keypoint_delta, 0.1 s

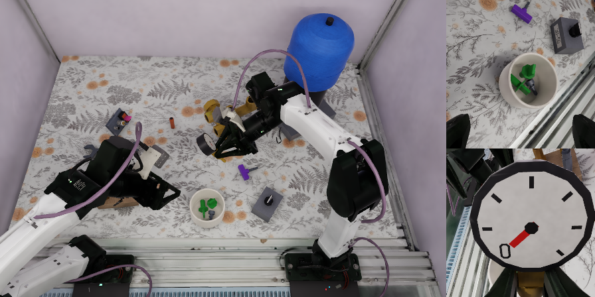R 19 744 413, -78 54 -32, -14 35 93, 18. L -110 772 326, 65 71 28, 69 -40 -60, 75. Camera 956, 3 87 49, 100 -4 0

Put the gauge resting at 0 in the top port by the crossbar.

R494487500493498515497485481 L500486521527439485559447521
